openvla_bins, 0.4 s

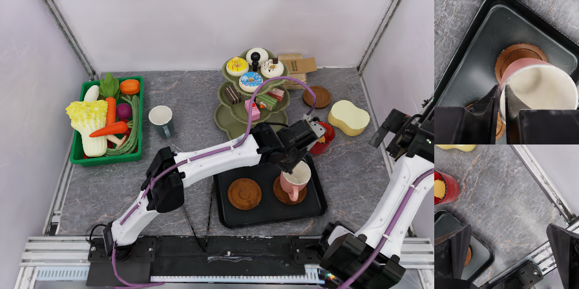R 466 17 760, 42 -9 90, 80 50 -33, 92. L 215 55 889, 47 8 88, 65 65 -41, 6. Camera 940, -5 -50 -86

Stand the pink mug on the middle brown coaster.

128 128 128 128 128 128 255 127 134 137 128 128 128 0
